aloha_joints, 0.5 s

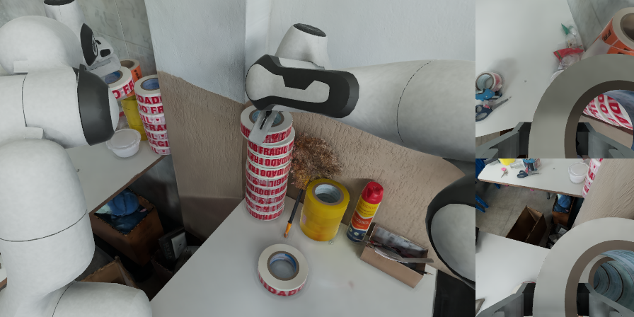R joints 19 12 18 -100 12 123 -9, 516 104 399, 2 31 -95, 100 -9 0, 34. L joints 12 18 21 -92 -6 125 22, 606 665 402, 22 16 -96, 83 -55 10, 36. Camera -126 -6 873, 73 19 -66, 26 -97 0
[0.214, 0.320, 0.363, -1.610, -0.106, 2.190, 0.381, 0.46, 0.323, 0.205, 0.317, -1.749, 0.205, 2.141, -0.159, 0.43]

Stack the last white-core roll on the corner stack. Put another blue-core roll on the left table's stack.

[0.248, 0.662, 0.302, -1.050, -0.193, 1.959, 0.321, 0.00, 0.316, 0.327, 0.290, -1.644, 0.160, 2.145, -0.136, 0.00]
